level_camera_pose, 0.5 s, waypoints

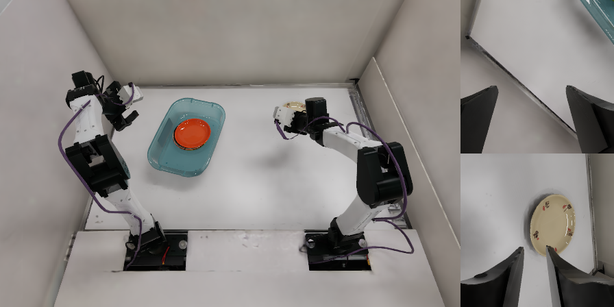R 245 794 611, -38 65 65, 23 -61 75, 29. L -408 722 607, 28 76 59, 54 39 -75, 85. Camera 906, -1 86 51, 100 1 0
R561699403462565565523439575029 L398681402528576559554539425085

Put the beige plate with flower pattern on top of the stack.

R565711408457566562520440578028 L398681402527576559554539425086
